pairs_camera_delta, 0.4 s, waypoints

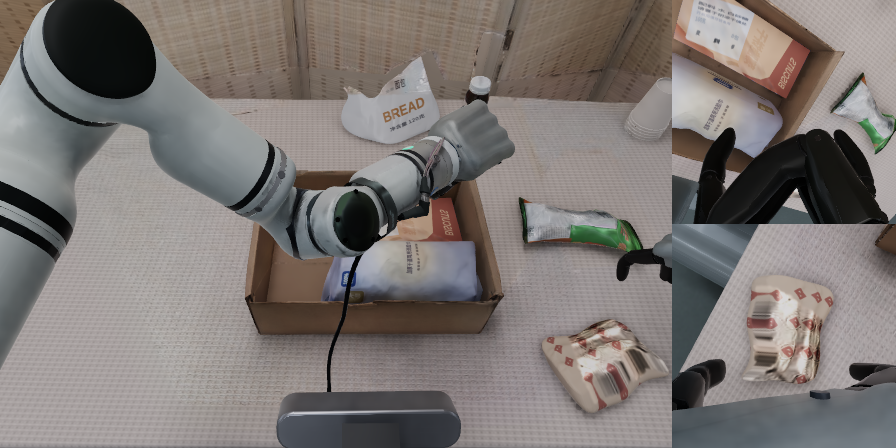R 417 102 613, -23 76 61, -48 -64 60, 88, tips -6 85 134, -14 157 140, -19 80 84, -35 83 78, -48 85 62. L 174 -65 652, 19 55 81, 85 -50 15, 87, tips 34 78 132, 50 152 137, 34 80 72, 52 83 65, 65 78 56. Camera 713, -3 -59 -81

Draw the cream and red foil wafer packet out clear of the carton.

done
